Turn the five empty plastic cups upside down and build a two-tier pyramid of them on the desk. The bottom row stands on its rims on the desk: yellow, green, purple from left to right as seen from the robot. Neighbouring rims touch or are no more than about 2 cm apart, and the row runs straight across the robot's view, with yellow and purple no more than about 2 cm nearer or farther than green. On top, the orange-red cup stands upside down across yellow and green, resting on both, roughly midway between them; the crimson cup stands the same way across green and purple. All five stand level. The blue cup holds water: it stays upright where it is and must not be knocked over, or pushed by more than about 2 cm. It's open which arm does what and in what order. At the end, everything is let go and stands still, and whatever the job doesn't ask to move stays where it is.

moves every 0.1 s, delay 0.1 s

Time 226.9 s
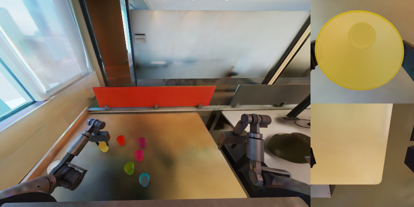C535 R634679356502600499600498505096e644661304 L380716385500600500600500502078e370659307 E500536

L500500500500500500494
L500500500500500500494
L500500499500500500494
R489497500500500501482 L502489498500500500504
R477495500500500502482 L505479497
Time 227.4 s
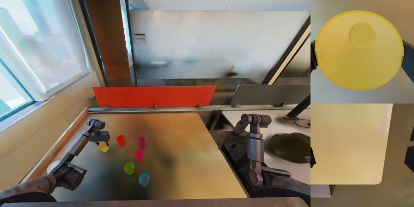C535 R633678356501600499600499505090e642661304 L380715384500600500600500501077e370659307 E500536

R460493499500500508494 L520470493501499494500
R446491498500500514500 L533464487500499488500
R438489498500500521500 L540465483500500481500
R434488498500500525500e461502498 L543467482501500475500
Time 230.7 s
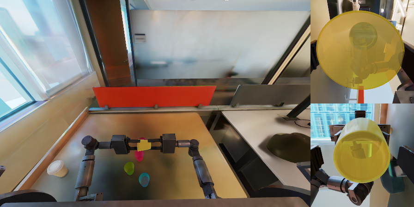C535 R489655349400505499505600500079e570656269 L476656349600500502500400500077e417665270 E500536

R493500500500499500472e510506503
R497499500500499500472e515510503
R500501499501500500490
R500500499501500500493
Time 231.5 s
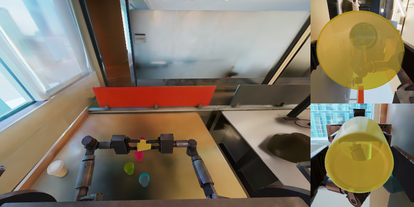C535 R487655349400505499505600500059e573658270 L476656349600500502500400500077e417665270 E500536

L499500500500500500520
L498500500500500500520
R510502500 L490501500500500501507e480508497
R520503501e522512503 L483503499e471511497
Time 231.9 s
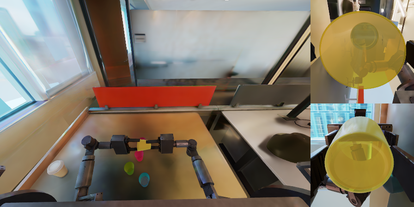C535 R487655349400505499505600500059e574658271 L475656349600500502500400500096e416666270 E500536

R525511502502498491490e531516512 L481511496500500510500
R528520502505495483490 L483515496500500517500
R526521504506494480490 L485516495501500520500
R523521504506494478490 L486517495500500523500e476505506
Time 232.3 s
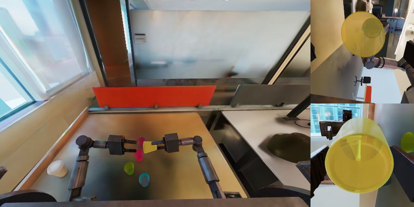C535 R498661349402521494521598505059e584663276 L468662348598518502518402500096e407669271 E500536

R522522504506494477490 L487518495500500524500e475504509
R521523505506494477490 L488520495501500523500
R520523505507494478490 L489519495501500523500
R519523505507494478490 L489518495500501523500
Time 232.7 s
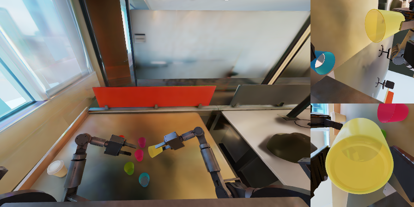C535 R507671351416553489551584518059e590663288 L462670345586552502552414502096e400670274 E500536

R519523505506494477490 L490518495500501523500
R518523505506494477490 L490518495501500523500
R518524505506494478490 L491518495501500523500
R518524504506494478490 L491519496500501523500
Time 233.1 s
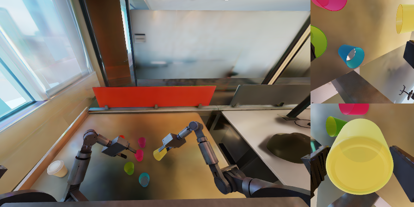C535 R515682352440580489574560531059e592661299 L458679343562578501578438502096e399668280 E500536

R517524504506494477490 L492519496500501523500
R516525504506494477490 L492519496500500524500
R514525504506493478490 L492519495500500523500
R514525504507493478490 L493519496501501523500
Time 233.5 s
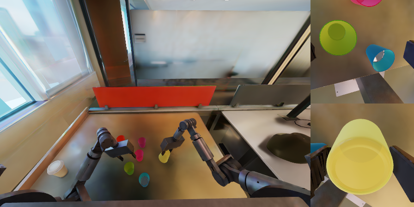C535 R522694354472596493586528543058e591657306 L453688341530595500595470503096e402666285 E500536

R513527503506494480490 L494520496500501521500
R511530502505495483490 L495520496500500518500
R507526502502497491504 L497520498500500510500
R503521501 L498519499500501503500e490502501
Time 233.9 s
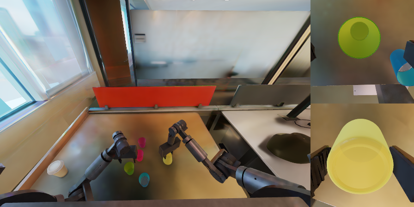C535 R527706355499600500586501552058e588655308 L451697339502600500600498503096e405663288 E500536

R502511500500500499490 L498511499e491502502
R501503499 L499503499
R500500500500501500504
hold
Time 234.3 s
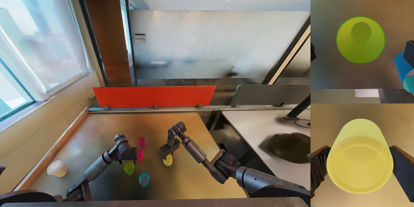C535 R528710355500600500585500552058e588656307 L451701339501600500600499502096e403664288 E500536

R500500500500500500490
R500503501 L499505498
R501505502501500500504 L498510496
R501508501 L498518497
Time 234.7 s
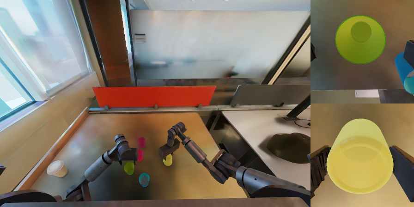C535 R528711356500600500586500552058e589656307 L451702339501600500600499502096e402665287 E500536

R501511501501500500490 L499524499
R501511500 L498524499
R500509500500500500504 L499522499
R500506500 L499515499
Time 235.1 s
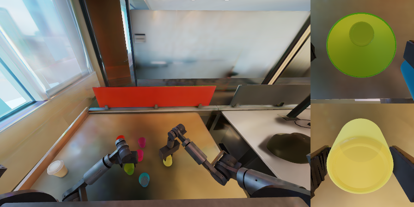C535 R528715356500600501585499552058e589657306 L450712338501600500600499502096e399666284 E500536

R501504500499500500490 L499510499
R500503500500500500514 L500505500500500501474
R500501500500500500515 L500502500500500501474
R500500500500501500506 L500500500500500500491
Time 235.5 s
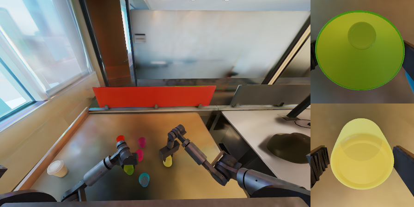C535 R528717356500600501585499552069e590657306 L450716338500600500600500502078e398667283 E500536

L500500500500500500494
L500500500500500500494
L500500500500500500494
L500500500500500500504
R500489500500500500506 L500490500
R500478500500500500506 L501480500
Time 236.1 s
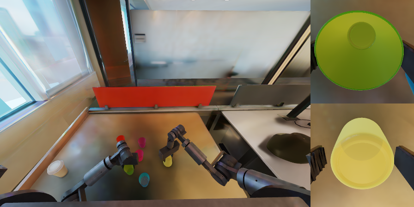C535 R528716356500600501586499552074e590657306 L450715338500600500600500502077e398667284 E500536

R497468500498502506500 L504473503500500491500
R495461499496503513500 L506469505500500483500
R495465499495505519500 L505470505500500479500
R494471499494506522500 L506472505500500477500
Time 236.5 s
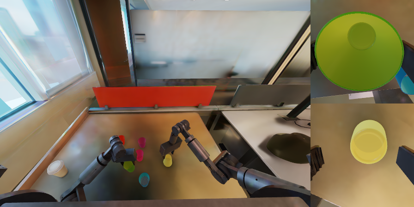C535 R526702355486599497586514548078e591657307 L452703339517599500599483502077e397667283 E500536

R493473498494507523500 L507472505500500476500
R492473497494507524500 L507472505500500476500
R492473497493506523500 L507473506500500477500
R491473497493506523500 L507473506500500477500
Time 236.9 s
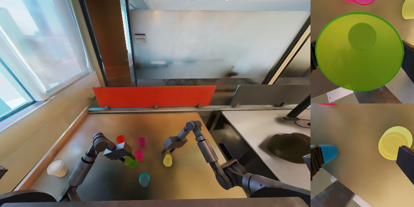C535 R523689354452587490579548537078e596661301 L456691341551586500586449501077e392669279 E500536

R490473497494507524500 L507473506500499476500
R489473496493507524500 L508473506500499476500e503503486
R488474496493506523500 L509473505500500477500e507502488
R487474496494506523500 L510472505500500476500
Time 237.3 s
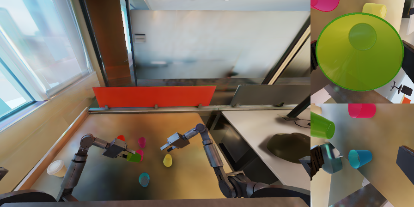C535 R518677353423563488560577524078e597664293 L459679344578562501562422501077e391671274 E500536

R486475496493506523500 L510473506500500476500
R485475496493506523500 L510473506499500477500
R484475496493506524500 L512474506499499477500
R483477495493506524500 L513474506500499476500
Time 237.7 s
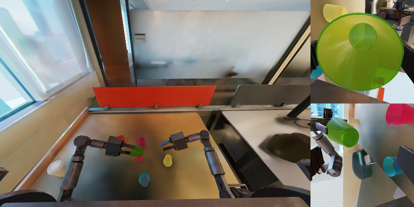C535 R511666351405531491530595510078e592665282 L464667346595530501530405501077e394671271 E500536

R478479495494506521500e475494473 L517475505500500479500
R474480496494505519500e474492477 L520477506500500482500
R475487497496503511500 L521485504500500490500
R477495498499501503500 L521493502
